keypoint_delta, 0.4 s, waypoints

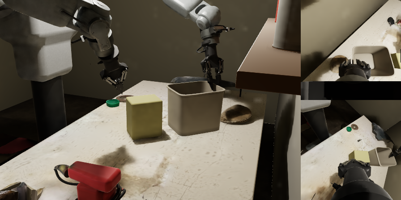R -102 317 993, 17 86 48, 90 -33 28, 0. L 265 343 1150, 12 93 -36, -94 0 -34, 30. Camera 505, 0 33 94, 100 0 0

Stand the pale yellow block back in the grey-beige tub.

R500501501500499500500499500 L492451518498501499506501502
